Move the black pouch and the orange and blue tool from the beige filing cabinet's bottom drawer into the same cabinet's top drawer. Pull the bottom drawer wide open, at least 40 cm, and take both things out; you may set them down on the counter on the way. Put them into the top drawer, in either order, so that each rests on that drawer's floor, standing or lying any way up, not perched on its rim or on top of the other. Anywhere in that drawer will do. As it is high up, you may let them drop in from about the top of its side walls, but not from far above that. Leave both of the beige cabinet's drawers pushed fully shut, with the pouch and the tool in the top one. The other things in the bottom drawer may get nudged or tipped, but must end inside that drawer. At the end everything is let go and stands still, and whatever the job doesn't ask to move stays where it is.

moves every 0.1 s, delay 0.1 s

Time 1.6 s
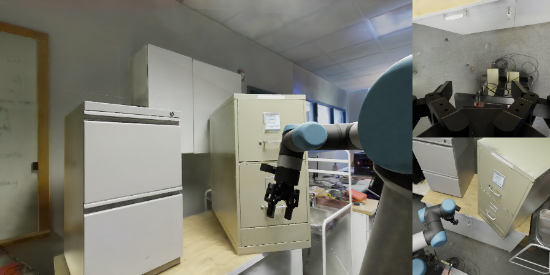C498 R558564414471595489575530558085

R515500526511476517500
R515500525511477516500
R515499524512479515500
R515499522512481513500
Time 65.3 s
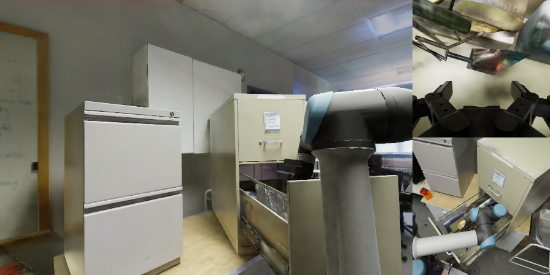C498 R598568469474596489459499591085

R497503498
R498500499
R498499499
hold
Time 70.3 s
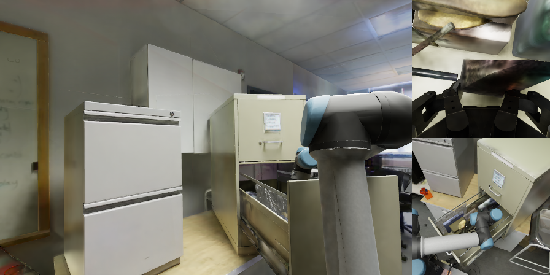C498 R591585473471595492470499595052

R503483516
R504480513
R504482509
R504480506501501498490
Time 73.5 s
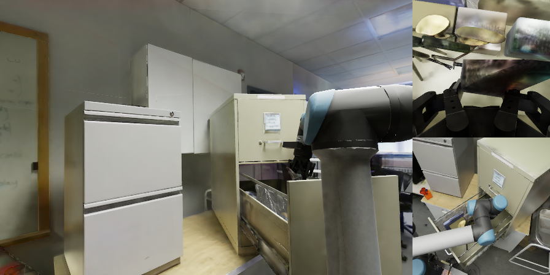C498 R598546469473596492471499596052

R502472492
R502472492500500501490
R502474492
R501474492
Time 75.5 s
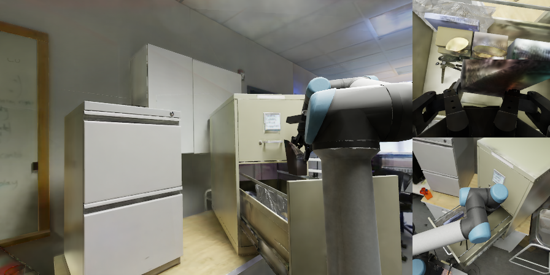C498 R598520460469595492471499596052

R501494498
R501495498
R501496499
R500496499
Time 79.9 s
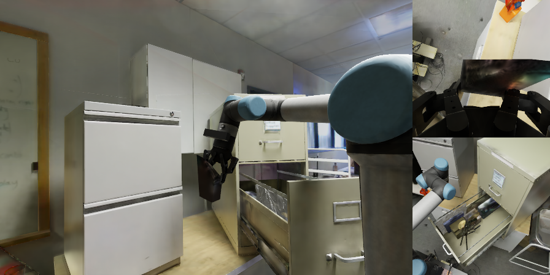C498 R501540432471595490419481555052

R422578506494497496490
R397609493493495495490
R420586492495496496490
R401615476494495495490
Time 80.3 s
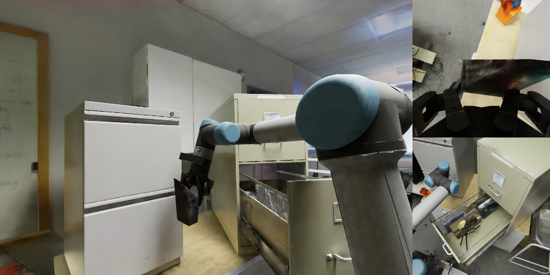C498 R479562433475595483416487553052

R425590479495496496490
R412612463495496494490
R434587469496497495490
R429601457496497495490
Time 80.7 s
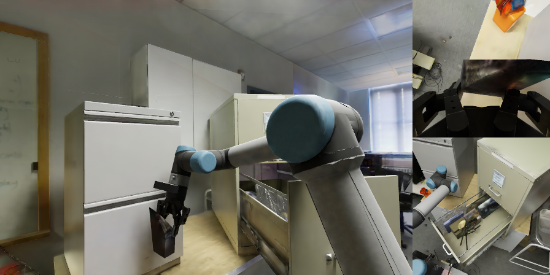C498 R459586426479595478414493551052

R433601451496497495490
R449580460497497496490
R460567465497498496490
R475544477498498497490
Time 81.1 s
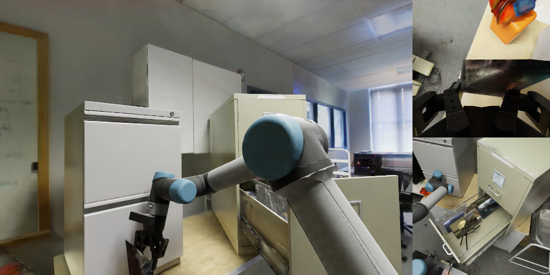C498 R445607416483595475413497549052

R485527487
R492515494
R496508498
R498504500
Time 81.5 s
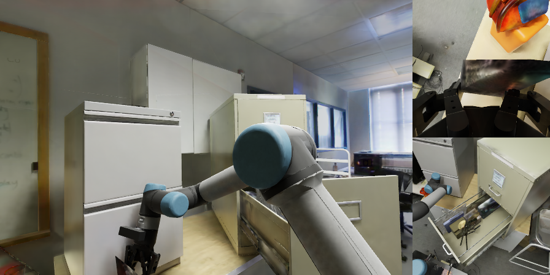C498 R442613413485595474412499548052

R499503501
R499502501
hold
hold
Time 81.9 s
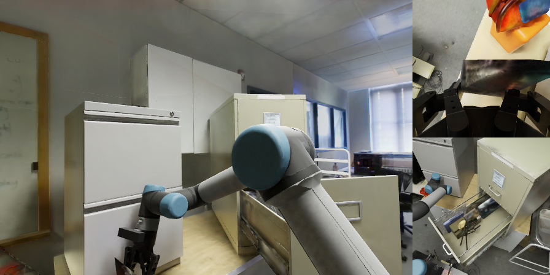C498 R441614413485595474412499548052

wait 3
R500505500
R500511500
R501516500
R501518499
R501518499
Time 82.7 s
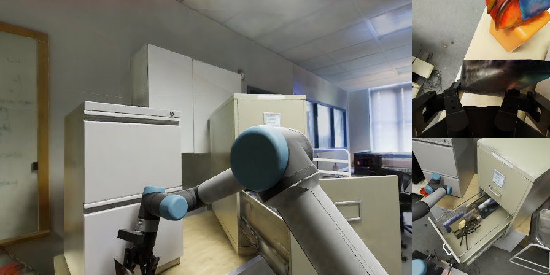C498 R441616413485595474412499548052

R502516499
R502514499
R502511499
R502508499
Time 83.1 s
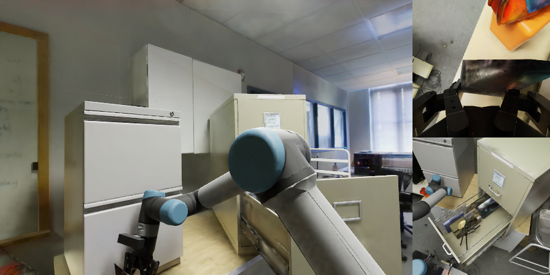C498 R441619413485595474412499548052

R502505499500500500533
R502504499500500500534
R501503499500500500534
R501501499500500500534
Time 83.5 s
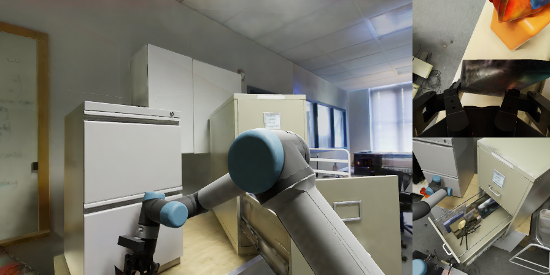C498 R441620413485595474412499548052

R501500500500500500533
R500500500500500500518
R500499500500500500505
hold
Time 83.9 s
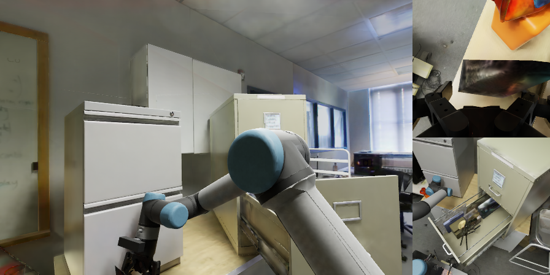C498 R441621413485595474412499548085

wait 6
R500493502
R501487503
R501482504
R502477505
R502480504
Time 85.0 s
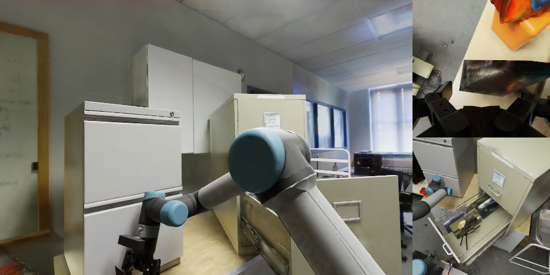C498 R442618413485595474412499548085

R502478505
R502478505
R503476505
R503474506
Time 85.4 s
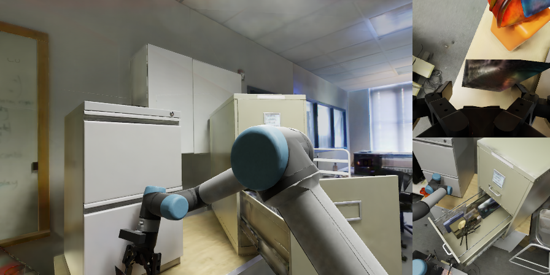C498 R442614414485595474412499548085

R503478505
R502478505
R502477505
R503476505
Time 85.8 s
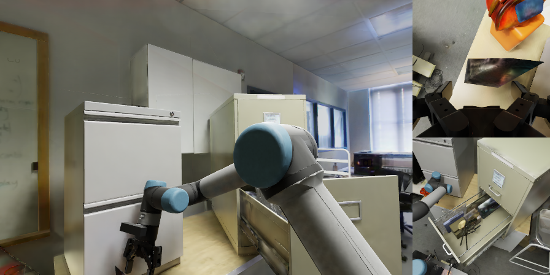C498 R443609415485595474412499548085

R503474506
R503478505
R502483504
R501489503
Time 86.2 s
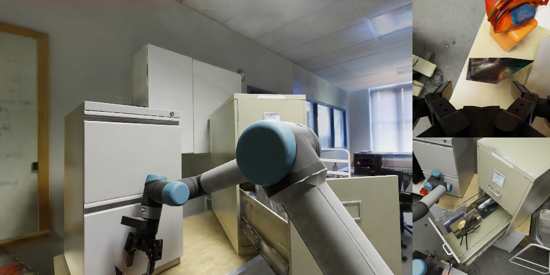C498 R443604415485595474412499548085

R501493503
R500495502
R500497502
R500498501
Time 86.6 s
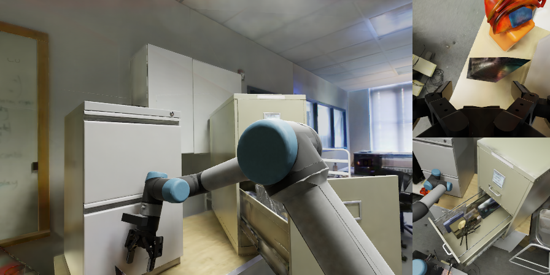C498 R443602416485595474412499548085

hold
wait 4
R503498498500501499500
R510491492502503497500
R521480484504505493500
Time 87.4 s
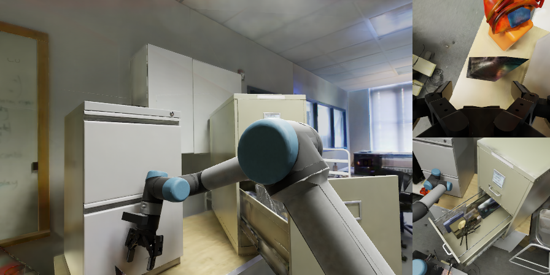C498 R444601416485595475412499548085

R536466473507509489500
R552452462511512485500
R569440452515515482500
R586431443519519481500
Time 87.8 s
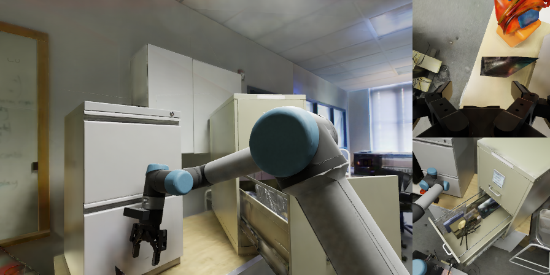C498 R453592410492598482417503555085

R571446453516515485500
R583442450519517484500
R596440447523520485500
R579453457519516488500
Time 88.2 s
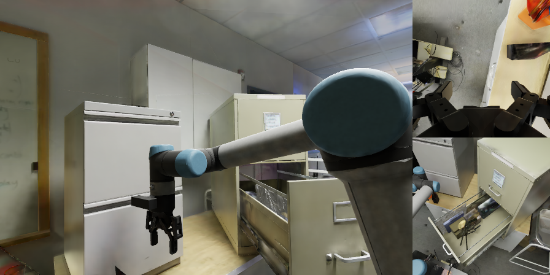C498 R472577398504600498426505567085

R594449453523519488500
R607448451527521489500
R587460460522516491500
R601458458527518492500
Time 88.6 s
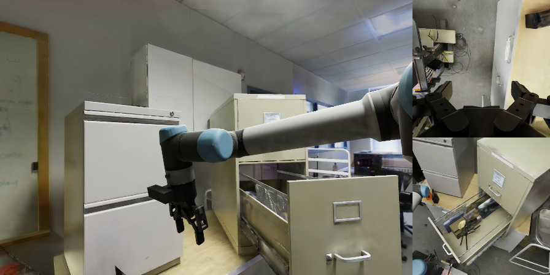C498 R495564388515597516438496579085

R609460459530520494500
R621460458535521495500
R597470467528517497500
R598474470529517499500
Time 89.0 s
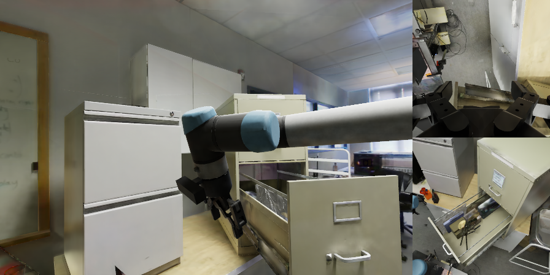C498 R521554378524590537451478585085

R596478474530516501500
R596481476531515503500
R592485479531514504500
R581489482528512504500
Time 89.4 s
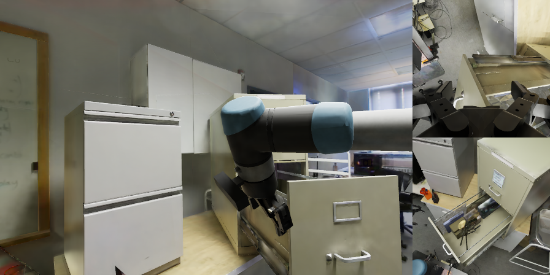C498 R544548372529579554463457582085

R566493487523510504500
R548496491517507503500
R530499494511504502500
R517501496506502501500
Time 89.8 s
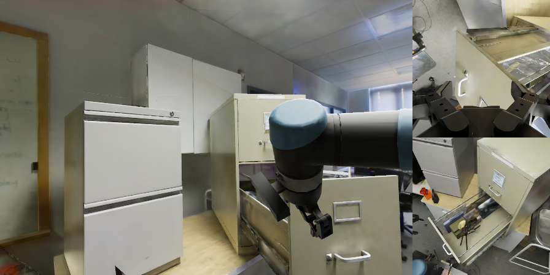C498 R559546369531569566471441575085

R508502498503501500500
R504502498
R502502499
R501502499
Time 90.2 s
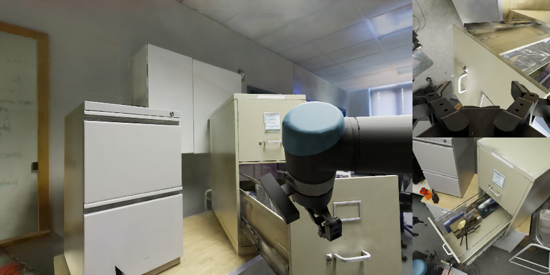C498 R561546369532567567472439574085

R500502499
hold
hold
hold
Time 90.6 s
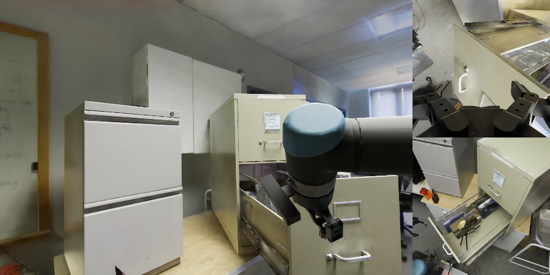C498 R561546369532567567472439574085

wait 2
R513495508505504503500
R540485517515513509500
R555480521521518511500
R549482517518517510500
R537486511514512507500
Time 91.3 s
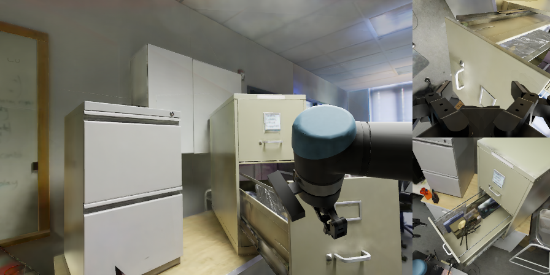C498 R569543372535561571483430569085

R522492506508508504500
R511495503504504502500
R506497501502502501500
R503498501
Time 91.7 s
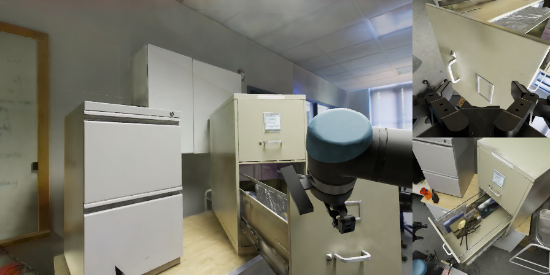C498 R574541374537558573489425565085

R502499500
hold
hold
hold
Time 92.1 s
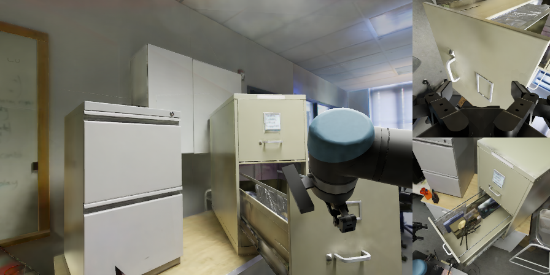C498 R575541374537557573490424565085

hold
hold
R498500506500500500460
R497500512500500500460
R496500517500500500460
